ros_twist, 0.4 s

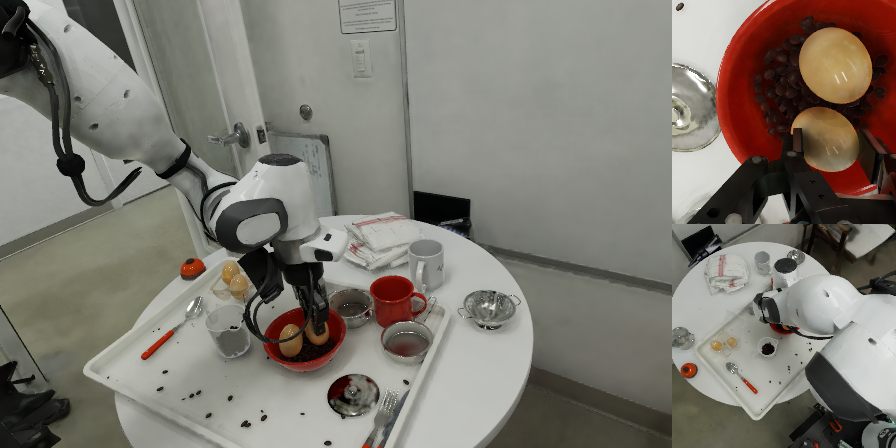R 622 -82 74, 0 -1 -100, 47 88 0, 40. Camera 154 -534 620, 70 54 -46, 55 -82 -13

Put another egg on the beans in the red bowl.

twist: {linear: {x: 0.000, y: 0.000, z: 0.000}, angular: {x: 0.00, y: 0.00, z: 0.00}}
gripper: {position: 0.005}
